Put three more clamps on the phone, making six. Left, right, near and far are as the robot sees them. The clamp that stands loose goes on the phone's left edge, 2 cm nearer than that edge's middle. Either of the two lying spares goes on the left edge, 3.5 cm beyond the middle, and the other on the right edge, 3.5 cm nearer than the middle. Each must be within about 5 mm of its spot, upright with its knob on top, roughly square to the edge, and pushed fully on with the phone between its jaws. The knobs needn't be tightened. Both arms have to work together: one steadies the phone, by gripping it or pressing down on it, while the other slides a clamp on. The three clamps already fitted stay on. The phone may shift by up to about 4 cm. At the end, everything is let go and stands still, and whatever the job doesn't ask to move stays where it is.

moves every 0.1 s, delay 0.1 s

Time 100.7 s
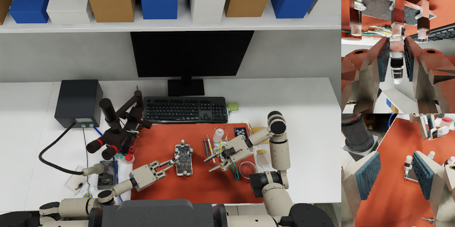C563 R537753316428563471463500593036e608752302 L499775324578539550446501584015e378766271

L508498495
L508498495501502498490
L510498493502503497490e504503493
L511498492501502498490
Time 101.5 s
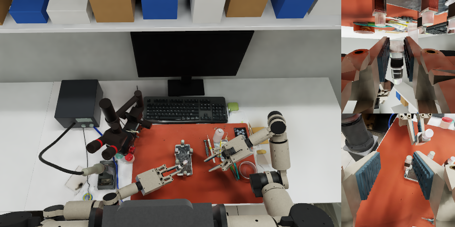C563 R537753316428563471463500593036e608752302 L508773318584532545453501588015e381767269

L509498494501502498490
L508498495501502498490
L508499495
L507498495501502499490
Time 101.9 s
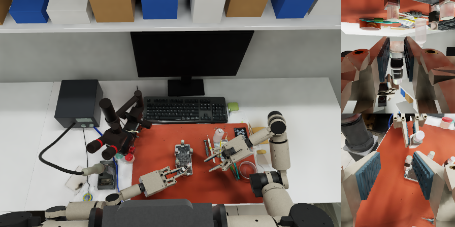C563 R537753316428563471463500593036e608752302 L512772316586529542456501590015e383767268

L507498495
L506499496501501499490
L506498496501502498490
L505499497
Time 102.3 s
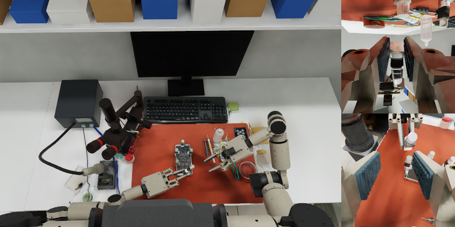C563 R537753316428563471463500593036e608752302 L515772313587527540458500591015e385768267

L504499498
L504499497500501499490
L504499497
L503499498
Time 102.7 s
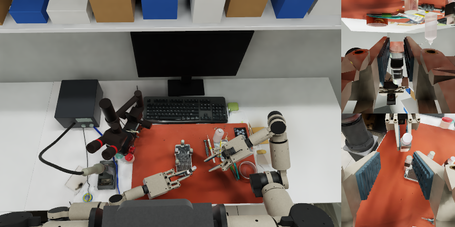C563 R537753316428563471463500593036e608752302 L517771312588526539460500592015e386768267

L503499498500501499490
L502499498
L502500499
L502499499
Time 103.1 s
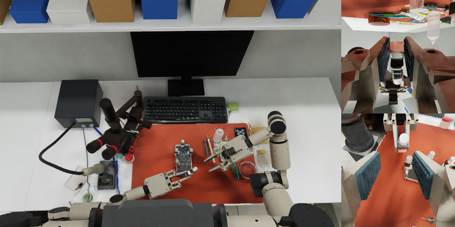C563 R537753316428563471463500593036e608752302 L518771311589525538461501592015e386768267

L502499499501500499490
L502499499
L502500499
L502500499500501500490
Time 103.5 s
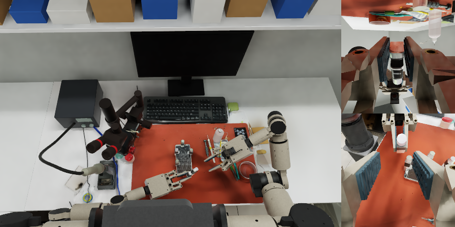C563 R537753316428563471463500593036e608752302 L519771311589524538461500592016e387768266

L502500498
L502499499
L502499499
L502499499500501499490
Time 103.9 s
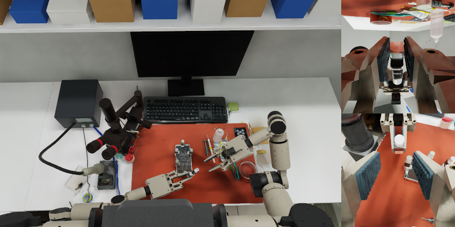C563 R537753316428563471463500593036e608752302 L520771310590524537462500592016e387768266

L502499499
L501500499
hold
hold
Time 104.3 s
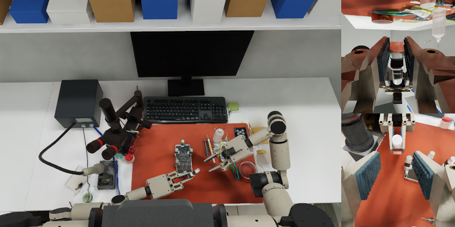C563 R537753316428563471463500593036e608752302 L521770310590523536463500593016e387768266

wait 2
R498502499
R495503498
R492505497501500499500
R489506496501500498500
R490505496
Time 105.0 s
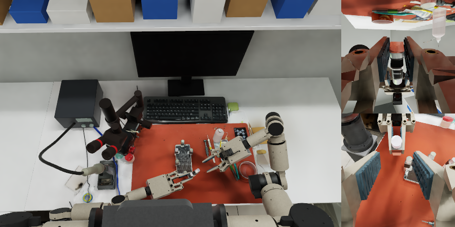C563 R534755316428564472463500593036e607753301 L521770310590523536463500593016e388768266

R491506496501499498500
R490507496501500497500
R488507496
R491506497500500499500
